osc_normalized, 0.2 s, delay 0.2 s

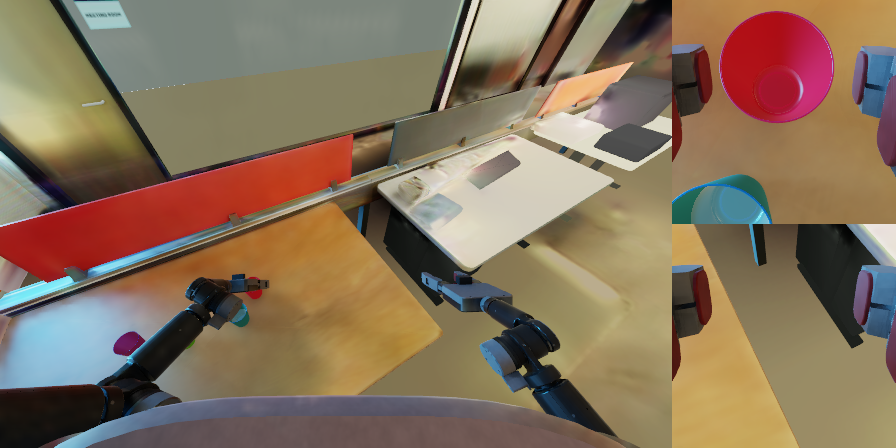R 530 -398 206, 72 2 -69, 2 -100 -1, 105. L 560 358 80, 49 3 -87, 6 -100 1, 106. Base. Camera 78 2 971, 69 0 -73, 0 -100 0

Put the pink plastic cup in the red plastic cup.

[0.000, 0.000, 0.000, 0.000, 0.000, 0.000, -0.98, -0.005, -0.007, -0.013, -0.004, 0.001, 0.002, -1.00, 0.000, 0.000, 0.000]
